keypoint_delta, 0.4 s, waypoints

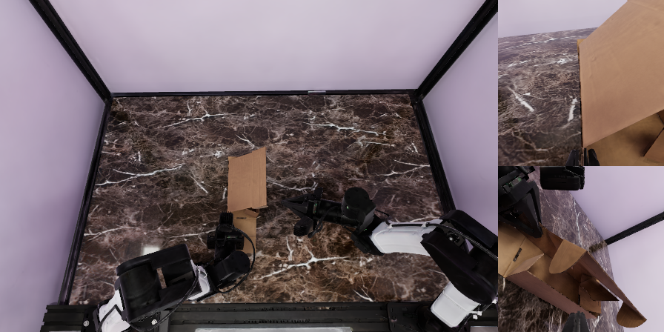R 97 787 253, -95 17 27, 2 -81 58, 2. L -72 875 237, 0 23 97, 100 7 -1, 3. Camera 908, -1 91 42, 100 1 0

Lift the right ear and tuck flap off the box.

R503521545495497469491502461 L500499500496500500505501500
